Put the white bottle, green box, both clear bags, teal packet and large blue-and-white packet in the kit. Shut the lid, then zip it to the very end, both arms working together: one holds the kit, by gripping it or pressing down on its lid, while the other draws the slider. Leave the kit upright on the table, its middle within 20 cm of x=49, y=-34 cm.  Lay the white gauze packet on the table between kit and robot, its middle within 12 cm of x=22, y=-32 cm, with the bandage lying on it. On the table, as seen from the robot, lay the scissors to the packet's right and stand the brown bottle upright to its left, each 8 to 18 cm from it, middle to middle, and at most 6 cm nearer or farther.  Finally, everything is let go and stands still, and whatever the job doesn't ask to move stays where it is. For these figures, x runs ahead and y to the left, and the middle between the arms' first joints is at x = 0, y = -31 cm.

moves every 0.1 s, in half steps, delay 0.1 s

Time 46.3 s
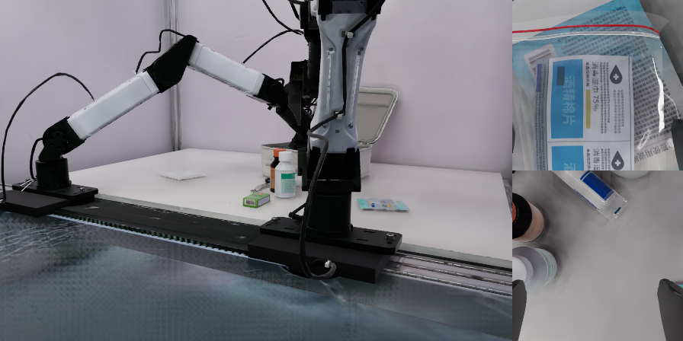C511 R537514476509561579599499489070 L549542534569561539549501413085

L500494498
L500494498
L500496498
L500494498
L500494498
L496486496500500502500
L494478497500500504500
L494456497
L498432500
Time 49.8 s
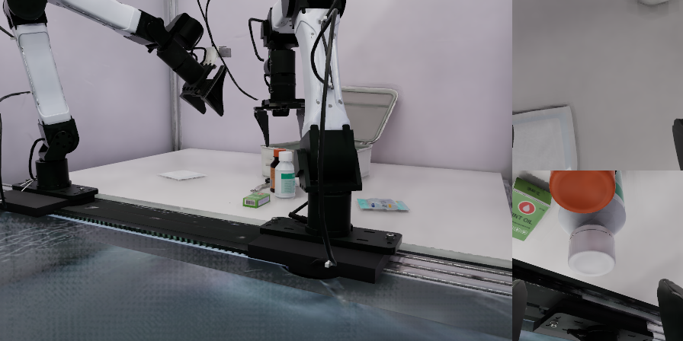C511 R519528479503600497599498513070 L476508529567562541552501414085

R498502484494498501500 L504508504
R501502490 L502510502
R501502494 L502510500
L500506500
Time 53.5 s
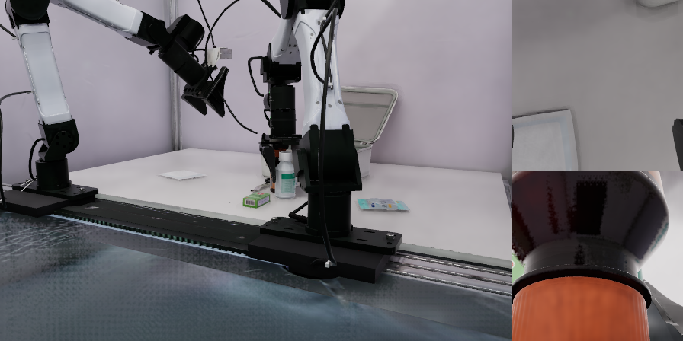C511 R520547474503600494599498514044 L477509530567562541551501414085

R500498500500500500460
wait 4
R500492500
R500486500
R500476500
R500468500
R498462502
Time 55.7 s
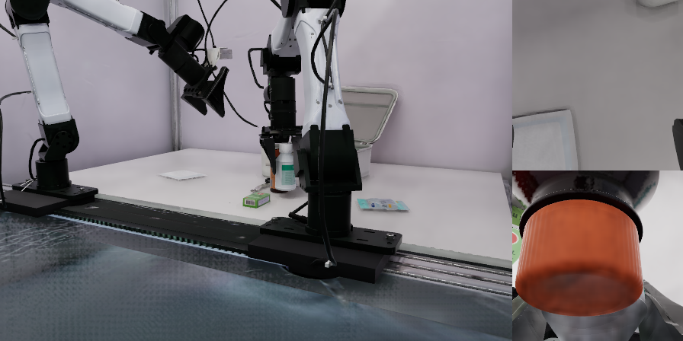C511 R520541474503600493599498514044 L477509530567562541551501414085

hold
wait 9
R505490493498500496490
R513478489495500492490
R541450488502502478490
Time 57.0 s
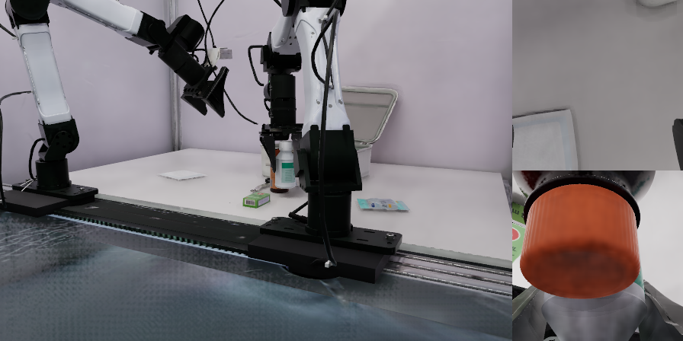C511 R520541474503600493599498514044 L477509530567562540551501414085

R568424492511504465490
R589398532538514456490
R599378571562524454490
R586384622581530460490
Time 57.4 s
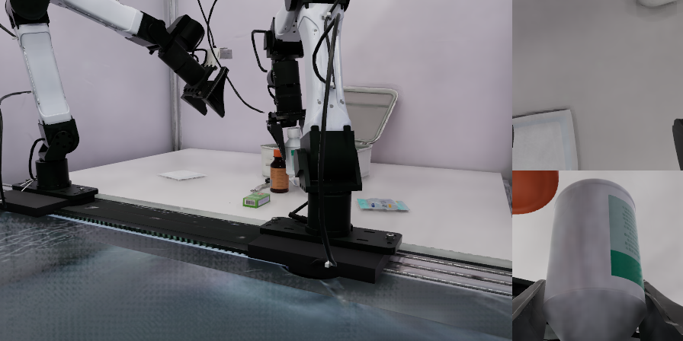C511 R527531475514599500598486511044 L477509530567562540551501414085

R571396656589534467490
R550426686588534478490
R536446706589534486490
R527482716582532492490
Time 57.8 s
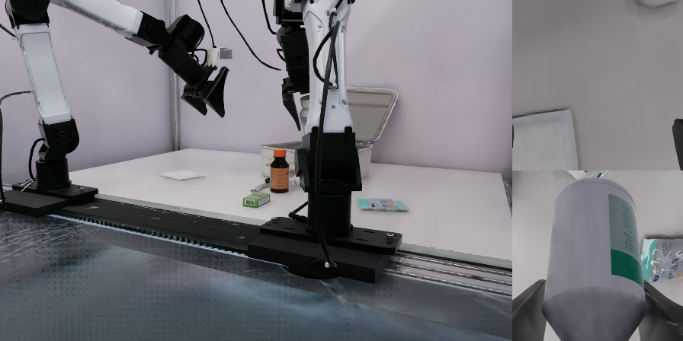C511 R535516493528590534596475489044 L477509530567562540551501414085

R521516721574530497490
R518552715566528500490
R516564709564528502490
R517562697565526504490
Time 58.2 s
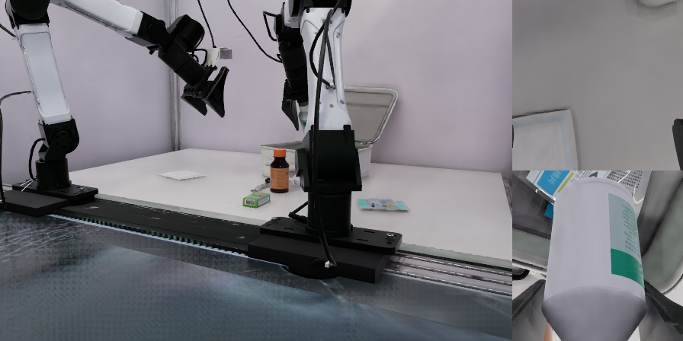C511 R536522518532579553594480472044 L477509530567562540551501414085

R516552687565524504490
R516540663560520502490
R516530643557518503490
R515524611548516499490
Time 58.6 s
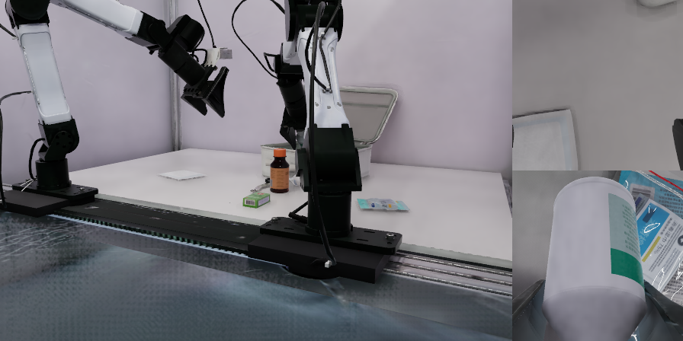C511 R537537539534570563592490462044 L477509530567562540551501414085

R512522587540514500490
R514516565534512497490
R513514551528510497490
R514514537522510496490
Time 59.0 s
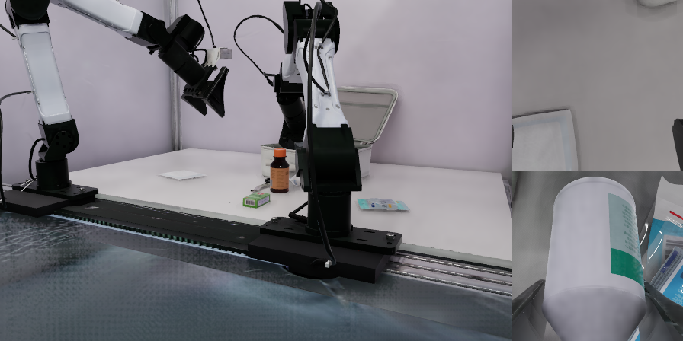C511 R537544547535564569591496458044 L477509530567562540551501414085

R515522527516508495490
R516524519512508495490
R516522517512508495490
R515520515510508495490
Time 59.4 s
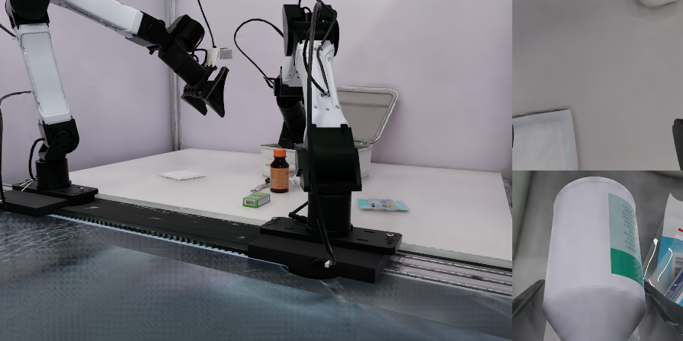C511 R537544549535561571591498458044 L477509530567562540551501414085

R513518513510508495490
R513516513510508495490
R513516513510508495490
R511516513510506495490
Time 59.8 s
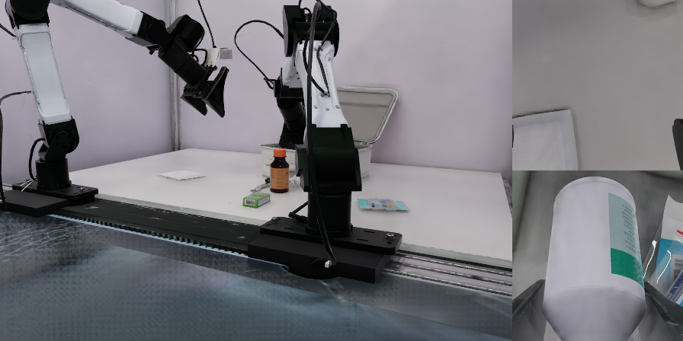C511 R537545550536561571590497457044 L477509530567562540551501414085

R509508511508504497490
R505494512508502497490
R501484512508502499490
R501488508
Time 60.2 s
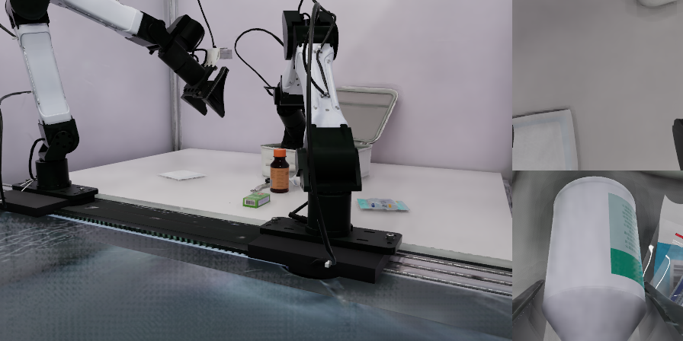C511 R539548550539559571589496455044 L477509530567562540551501414085

R498492504
R498494502
R498496500
R498496500
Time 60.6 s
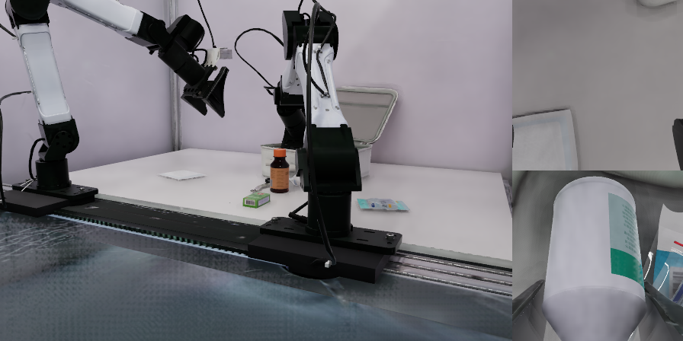C511 R539547551539557572589497454044 L477509530567562540551501414085

R498496500
R498496500
R498496500
R498496500
R498496500
R498496500
R498496500
R498496500
R498496500500498500514 L500500500500498498488
R498496500500498500514 L500500500500498498488
R498494502500498500514 L500500500500500498491
R498494502
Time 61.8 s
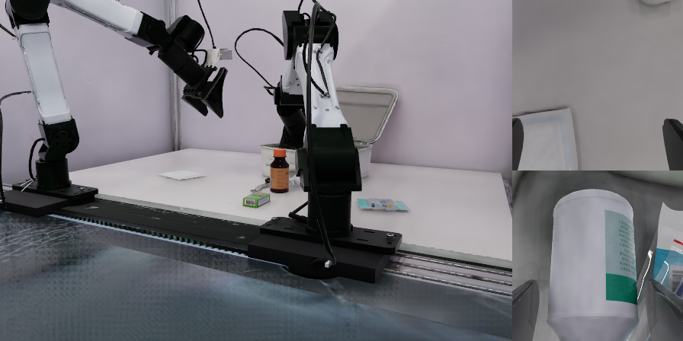C511 R539547551539557572589497454056 L476510530567563540551501414074

R498496502 L502494500
L502496502
L502494502
L502494502
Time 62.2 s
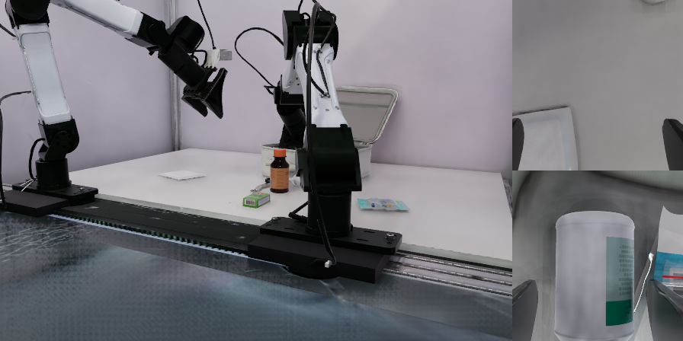C511 R539547551539557572589497454057 L476510530567563540551501414074

L502494502
R500490496 L502494502
R499480492496500500500 L502494502
R499458492 L502494500
R499434494 L502496500
R515414472503514508500
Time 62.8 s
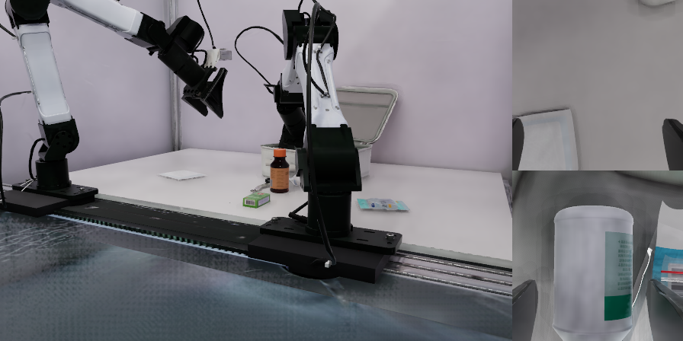C511 R539546550539559571589496454057 L476510530567562541551501414074

R531402449504526516500
R557400406504544524500 L509502489498504502500
R580412368503558530500 L518504480498508504500
R590448331499570532500 L546508453497518506500
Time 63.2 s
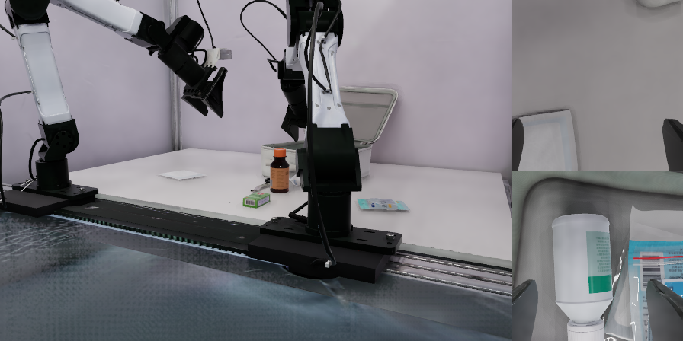C511 R542531545541559569584504446057 L477509530567562541552501414074

R591474315495576533500 L570512431493526509500
R580502306493578531500 L605518398493538513500
R572518302491578529500 L621520380491544515500
R561540297486578525500 L625524374493544515500
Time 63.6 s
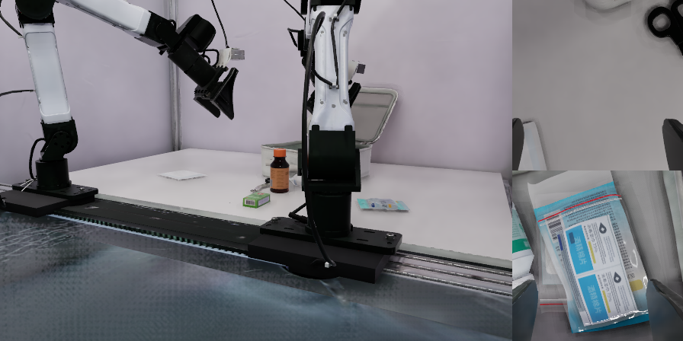C511 R554521520552566555560518422057 L487510520571564530539500408074

R555552294482576522500 L621526376495540515500
R543568295478574518500 L602528394497532512500
R534578292473572515500 L588530409497526512500
R525584299469568511500 L568530429499520512500
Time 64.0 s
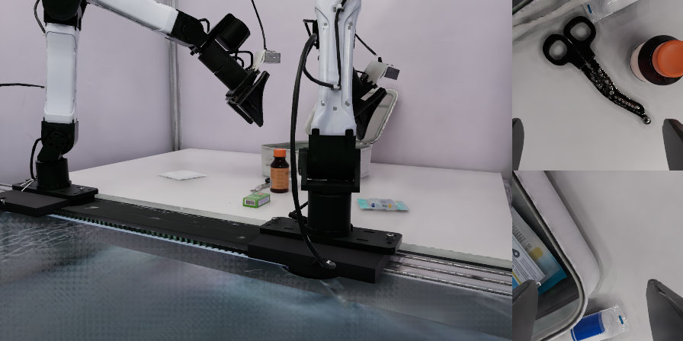C511 R561524492558575533528519406057 L506514501573567513518500402074

R519586303467564509500 L555528443499516510500
R512580326466556505500 L540528456501512508500
R507574343468548503500 L531530463501510506500
R504564371472538501500 L520530476501506506500
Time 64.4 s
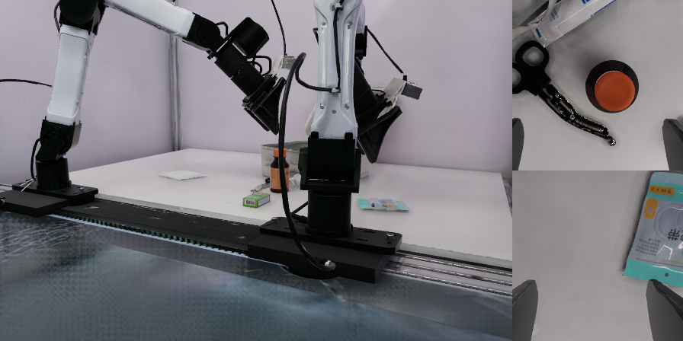C511 R562534468558581508500510401057 L514517493572569507511499401074

R503558387474530498500 L515530485501504506500
R504552411478522496500 L513520491
R503550427480516496500 L511514491
R502546442482512496500 L511512491
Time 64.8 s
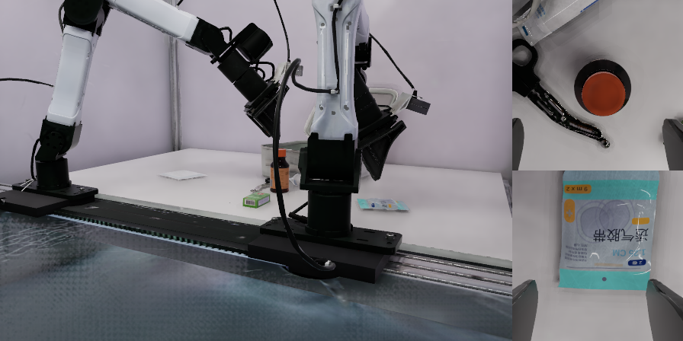C511 R562540457556583496488503401057 L515520491570571506509499400074

R505542451483510494500 L511512491
R506534459485506493500 L509512491
R507528463485506493500 L509512491
R507526463485504493500 L509510491
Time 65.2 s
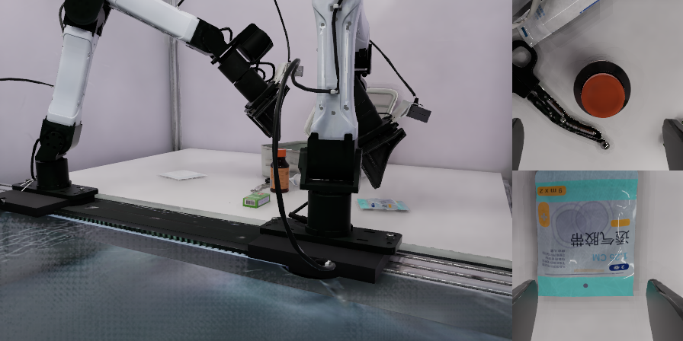C511 R561543454556583493485502401057 L515521491570571506509499400074

R507522465485504493500 L508502495
R505524463484504496500 L506494499
R505522463484504496500 L502492504
R503520466485504495500 L500494504
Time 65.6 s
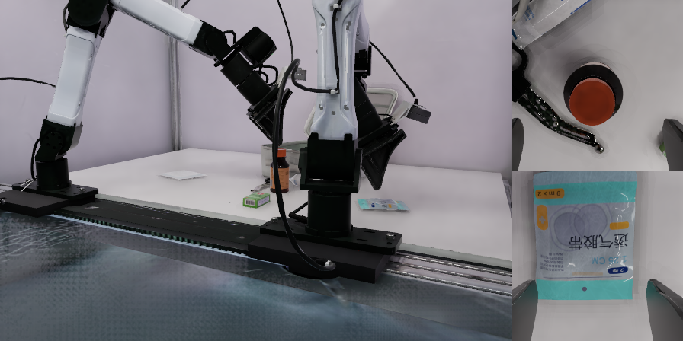C511 R562544453557582493485502401057 L516522490570571505508499400074

R504514474488504497500 L498498502
R502508484492502499500
R501502494
hold
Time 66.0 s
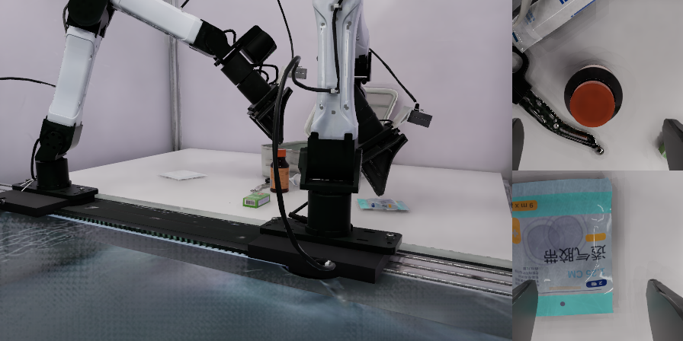C511 R562546450558581488483497401057 L517522490570571505508499400074

hold
hold
hold
hold
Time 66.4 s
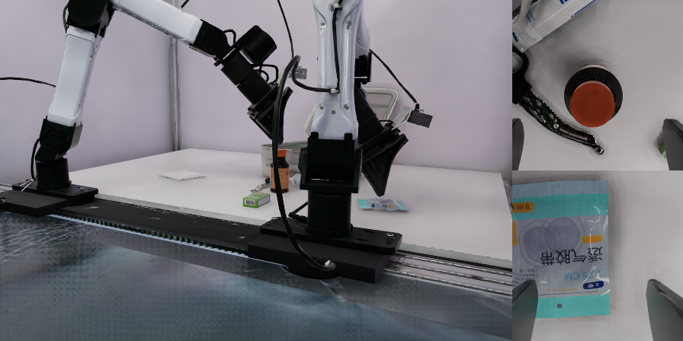C511 R562546450558580487483496402057 L517522490570571505508499400074

hold
hold
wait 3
R503502512502498500529 L506504501500500498500
R506506522504498500529 L512510501
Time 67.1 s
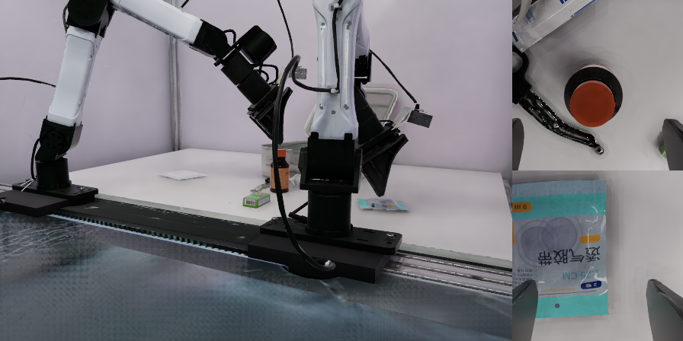C511 R562546450558580487483496402061 L517522490570571505508499400074

R509510529504496500520 L516528502502500496500
R512512539506496499500 L518544502
R514510547508494499500 L516566502
R517510549508494499500 L508586501
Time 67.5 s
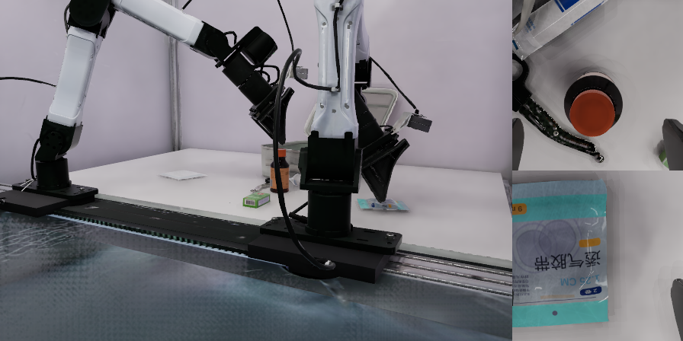C511 R563549450557581485483493402085 L518523490571570505508499400074

R514510543508494499500 L502594500
R509510535508496499500 L504588500
R507510529510496499500 L506574501
R504510526510496499500 L506562501
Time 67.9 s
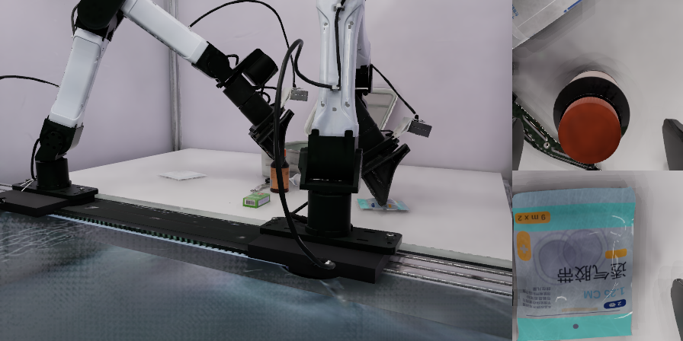C511 R564551453557580485485493401085 L518535490570571505508499400074

R504514522508496499500 L504552502500500498500
R502518516506498499500 L500546500
R499522508 L500536500
R498522502 L498530500
